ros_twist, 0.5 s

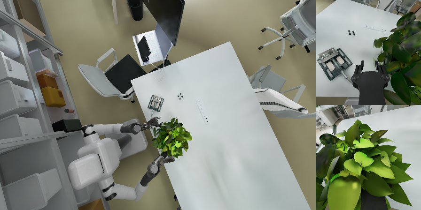R 528 -173 172, 79 22 -57, 14 -97 -17, 44. L 527 83 149, 83 -4 -56, 7 -98 17, 45. Camera 518 122 1332, 4 9 -100, 92 -38 0

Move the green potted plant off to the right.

right_twist: {linear: {x: 0.025, y: 0.072, z: -0.016}, angular: {x: 0.07, y: -0.01, z: -0.05}}
right_gripper: {position: 0.044}
left_twist: {linear: {x: 0.024, y: -0.065, z: 0.009}, angular: {x: -0.07, y: -0.02, z: 0.09}}
left_gripper: {position: 0.043}
